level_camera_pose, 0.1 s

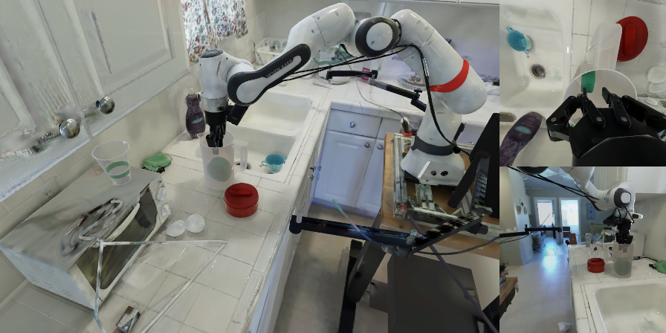R -117 621 889, -2 100 1, -27 0 -96, 43. Camera 780, 0 62 78, 100 0 0
R471655472498600501473500404043

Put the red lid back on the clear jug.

R472642472496600501477500403043
